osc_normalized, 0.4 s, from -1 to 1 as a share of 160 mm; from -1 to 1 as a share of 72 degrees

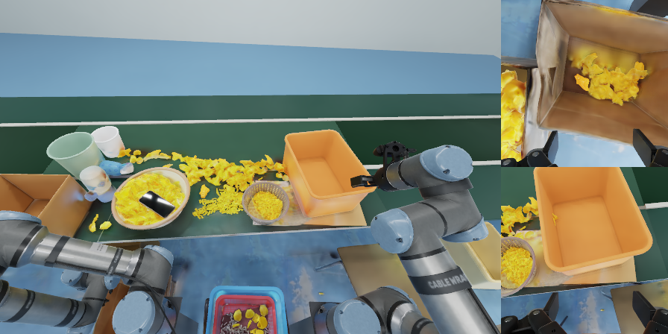R 372 -401 428, 46 -1 -89, -1 -100 1, 88. L 127 694 -219, -2 3 -100, -94 -34 1, 88. Camera -64 11 995, 66 -1 -75, 3 -100 3

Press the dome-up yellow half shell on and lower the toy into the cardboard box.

[0.000, 0.000, 0.000, 0.000, 0.000, 0.000, -1.00, 0.002, -0.001, -0.002, 0.000, 0.000, 0.000, -1.00]
